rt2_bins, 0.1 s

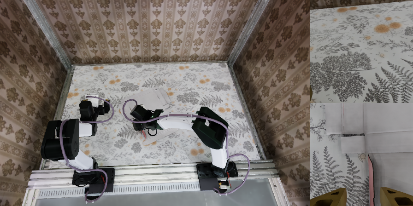R 259 82 47, 35 35 -87, 38 -90 -21, 29. L 393 321 84, 91 2 -41, -1 -100 -6, 93. Camera -146 25 935, 52 -3 -86, -5 -100 1

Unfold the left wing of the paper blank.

0 128 128 127 127 129 128 172 128 128 128 128 128 128 0
